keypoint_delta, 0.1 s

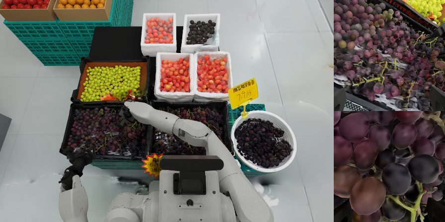R -297 1234 494, -27 96 6, -88 -27 40, 76. L -471 1080 235, 0 60 80, 87 -40 29, 89. Camera 1325, -2 91 40, 100 2 0

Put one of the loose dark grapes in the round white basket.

R507475499506502498498501503 L500500500
